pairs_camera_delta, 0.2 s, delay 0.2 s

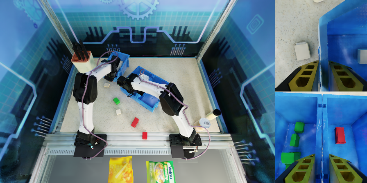R 39 -28 867, 43 -6 90, 79 51 -34, 23. L -221 -109 967, -29 20 94, 40 -86 31, 14. Camera 847, 0 -50 -87

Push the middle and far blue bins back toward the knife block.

R: position x=-7 y=-55 z=+23 rotation rx=+2.9 ry=-3.6 rz=-7.5 grip=-23 | L: position x=+11 y=-14 z=+22 rotation rx=+1.4 ry=+0.2 rz=-0.2 grip=-14
